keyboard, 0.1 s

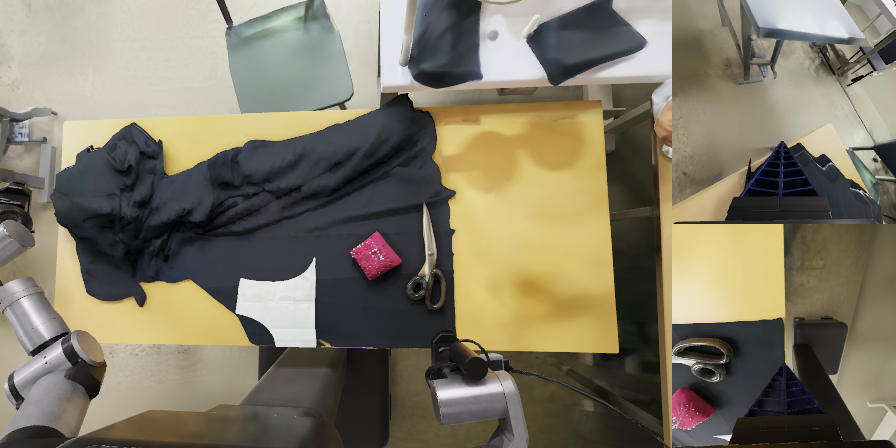R 136 934 -224, 0 100 0, 1 0 -100, 0. L -836 898 144, -50 69 53, 38 -37 85, 0. Camera 986, -9 99 7, 100 9 0

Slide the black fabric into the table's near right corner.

R> s1 L> a1 f4 s2
